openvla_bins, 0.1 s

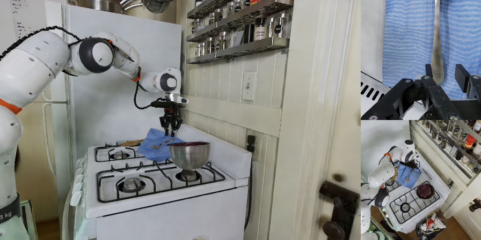R -57 77 1081, -7 99 11, -84 -12 54, 36. Camera 340, 4 -99 -16

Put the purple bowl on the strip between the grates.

132 121 116 128 132 128 103
